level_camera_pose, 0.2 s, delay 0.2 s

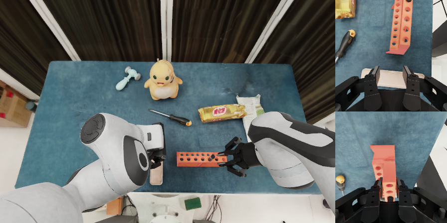R 196 731 126, -57 82 1, -1 0 -100, 22. L -24 705 150, 40 91 5, 9 1 -100, 42. Camera 831, 0 92 39, 100 0 0
R549683282443582501499500400022 L494676288540591505509501400042

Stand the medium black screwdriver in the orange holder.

R549683281442582500499499400000 L481682289505600502550499413042
